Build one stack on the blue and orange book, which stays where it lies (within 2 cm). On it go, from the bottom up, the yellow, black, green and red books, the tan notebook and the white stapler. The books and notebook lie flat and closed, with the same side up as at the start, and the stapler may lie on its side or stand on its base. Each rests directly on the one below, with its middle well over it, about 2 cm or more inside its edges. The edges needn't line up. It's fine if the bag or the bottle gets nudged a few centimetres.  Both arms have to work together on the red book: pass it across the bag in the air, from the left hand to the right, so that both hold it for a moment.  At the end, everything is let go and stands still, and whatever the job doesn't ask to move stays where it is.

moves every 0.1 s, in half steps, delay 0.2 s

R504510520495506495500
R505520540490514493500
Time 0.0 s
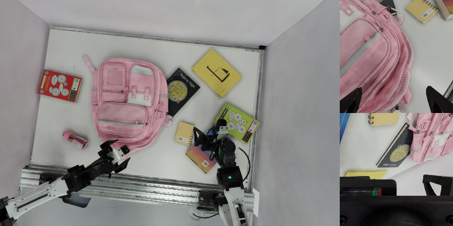C587 R539753246463563568414449501096 L448764222549578538554508416096

R508532566482522488500
R512526586483530484500
R515510581487530485500
R519510582487532483500
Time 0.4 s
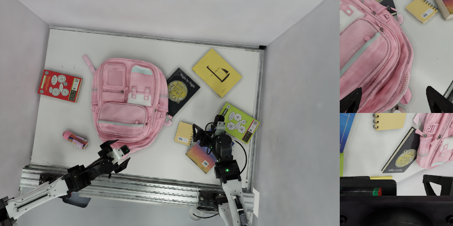C587 R539759250468570564412453508096 L448764222549578538554508416096

R523514581485534483500
R521514575485532483500
R521522575482534482500
R523526573480536481500
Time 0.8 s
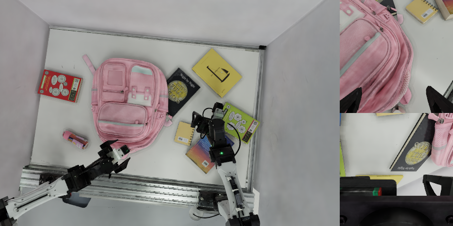C587 R540764263482578560411461523096 L448764222549578538554508416096

R519520567482532482500
R521524569482534482495
R525530566480536481495
R523524560482532480500
